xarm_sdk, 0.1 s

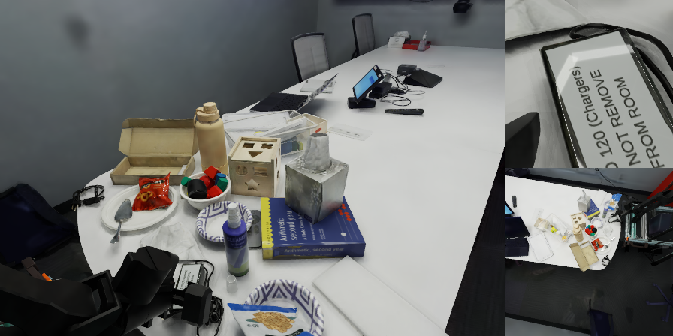R 249 5 34, 75 22 -63, 33 -94 5, 64. Camera 67 -349 538, 65 55 -53, 62 -78 -4
arm.set_servo_cartesian([248.6, 4.5, 34.2, 175.4, -51.0, 22.6])
arm.set_gripper_position(632)

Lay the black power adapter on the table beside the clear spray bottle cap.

arm.set_servo_cartesian([248.0, 4.5, 49.4, 175.6, -51.4, 22.7])
arm.set_gripper_position(631)
